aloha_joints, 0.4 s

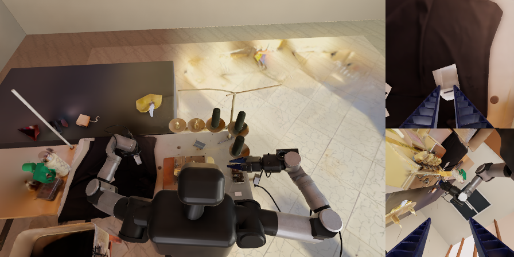R joints 15 -87 -23 -116 -157 66 52, 274 -175 363, 5 92 -38, -70 30 65, 63. L joints -31 60 -12 -90 56 86 60, 440 404 99, 28 5 -96, 24 -97 2, 24. Camera -164 -14 1313, 56 3 -83, 4 -100 -1
[-0.546, 1.053, -0.202, -1.563, 0.981, 1.506, 1.040, 0.23, 0.260, -1.523, -0.400, -2.032, -2.746, 1.152, 0.900, 0.61]

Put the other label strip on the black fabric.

[-0.353, 1.153, -0.095, -1.606, 1.089, 1.410, 1.245, 0.00, 0.260, -1.523, -0.400, -2.032, -2.746, 1.152, 0.900, 0.61]
